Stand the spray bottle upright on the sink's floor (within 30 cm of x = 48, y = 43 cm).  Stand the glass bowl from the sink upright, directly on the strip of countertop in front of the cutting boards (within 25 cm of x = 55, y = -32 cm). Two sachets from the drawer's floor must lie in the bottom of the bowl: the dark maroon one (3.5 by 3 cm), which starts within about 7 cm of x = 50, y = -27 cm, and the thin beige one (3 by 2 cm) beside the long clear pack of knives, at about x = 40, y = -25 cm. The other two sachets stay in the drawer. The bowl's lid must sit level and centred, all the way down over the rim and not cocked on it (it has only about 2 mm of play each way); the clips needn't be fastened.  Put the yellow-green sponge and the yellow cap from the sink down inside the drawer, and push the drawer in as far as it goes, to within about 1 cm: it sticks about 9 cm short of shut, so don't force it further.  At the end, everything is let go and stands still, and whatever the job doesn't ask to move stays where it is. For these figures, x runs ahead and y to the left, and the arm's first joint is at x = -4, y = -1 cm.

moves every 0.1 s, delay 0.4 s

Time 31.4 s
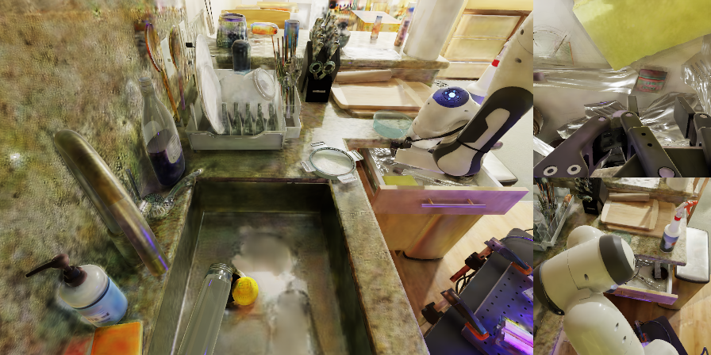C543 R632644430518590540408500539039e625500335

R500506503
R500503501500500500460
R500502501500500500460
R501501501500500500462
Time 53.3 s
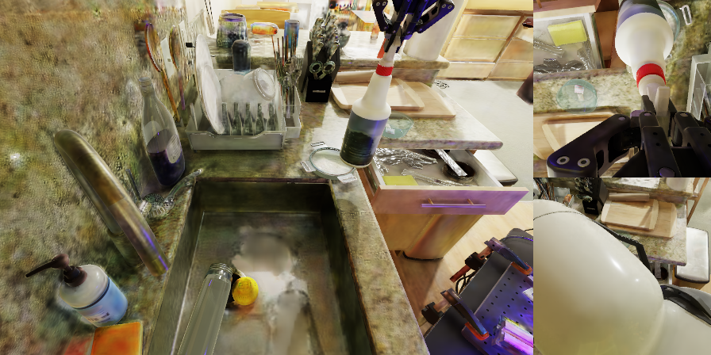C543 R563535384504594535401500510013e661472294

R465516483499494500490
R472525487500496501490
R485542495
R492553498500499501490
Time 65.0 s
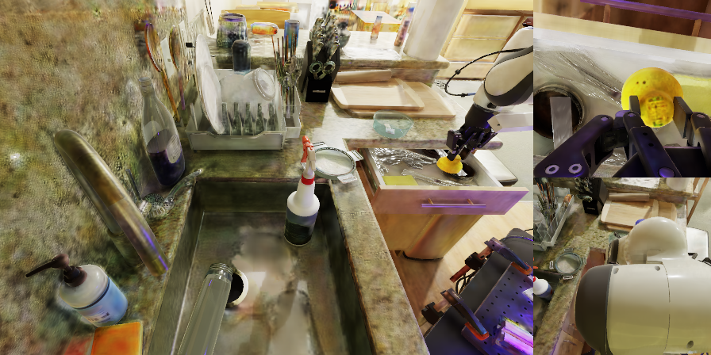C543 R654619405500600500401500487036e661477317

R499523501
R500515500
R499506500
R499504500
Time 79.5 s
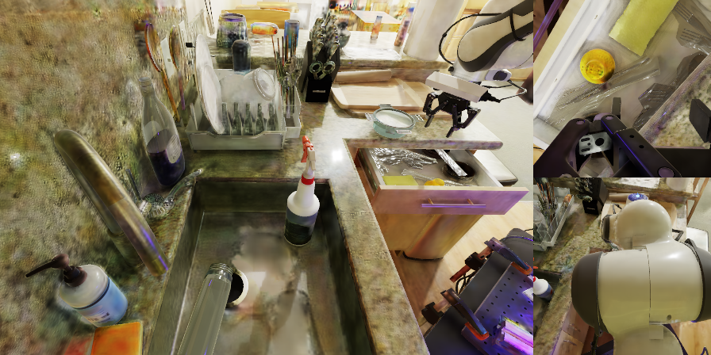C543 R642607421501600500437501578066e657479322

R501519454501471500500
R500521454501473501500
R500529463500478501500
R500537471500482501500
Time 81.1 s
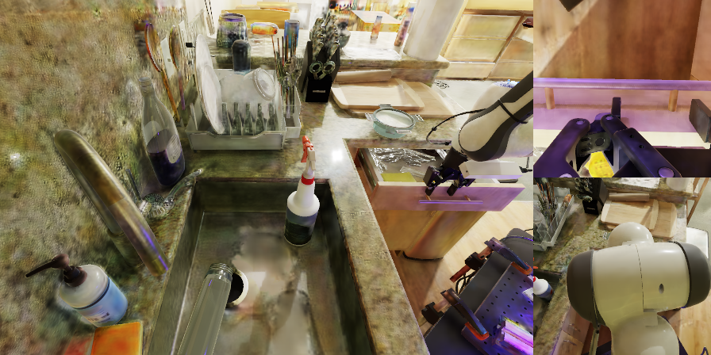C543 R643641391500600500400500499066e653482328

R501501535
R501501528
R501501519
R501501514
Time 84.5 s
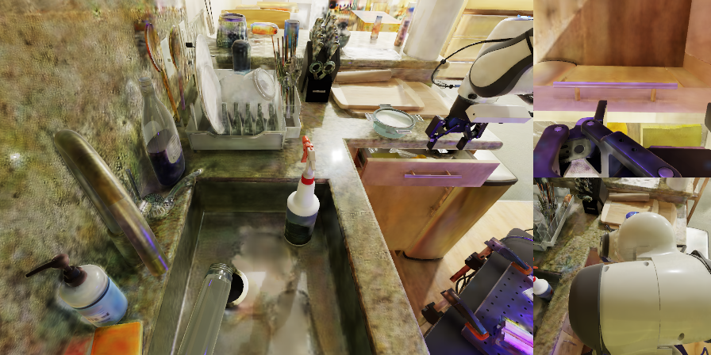C543 R643614409500600500400500499088e659476317

hold
hold
hold
hold
hold
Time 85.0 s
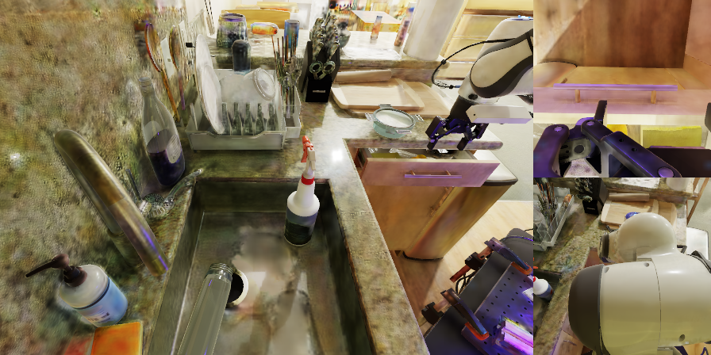C543 R643614408500600500400500499088e659476316

hold
hold
hold
hold
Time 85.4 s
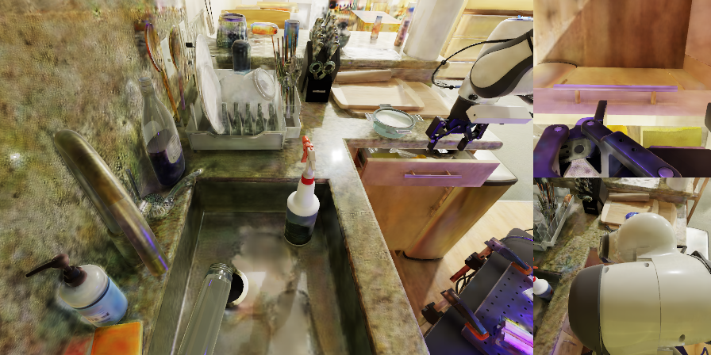C543 R643614408500600500400500499088e659476316

hold
hold
hold
hold
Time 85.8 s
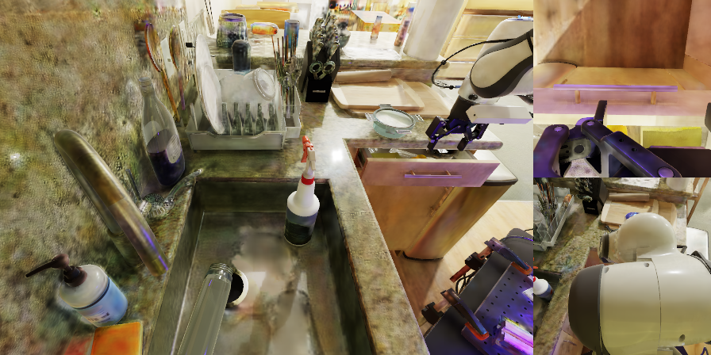C543 R643614408500600500400500499088e659476316

hold
hold
hold
hold
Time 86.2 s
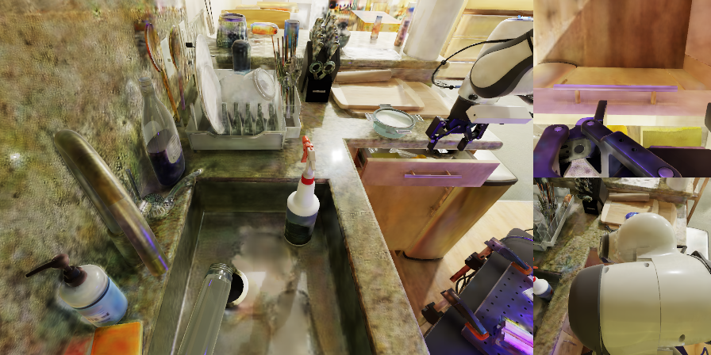C543 R643614408500600500400500499088e659476316

done
